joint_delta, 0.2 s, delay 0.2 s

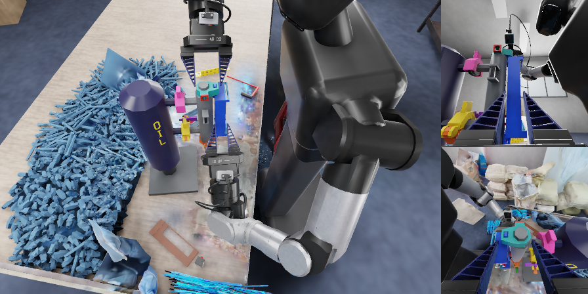R joints -81 -87 48 -124 40 -49 49, 287 -9 441, -1 86 -50, 100 3 4, 65. L joints -19 40 -48 -82 5 -84 50, 254 45 319, 2 -70 72, -100 -3 0, 35. Camera 278 469 887, -3 -53 -85, -100 5 0

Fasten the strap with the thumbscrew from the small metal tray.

R712462408509309558229455 L555590478432526572434480
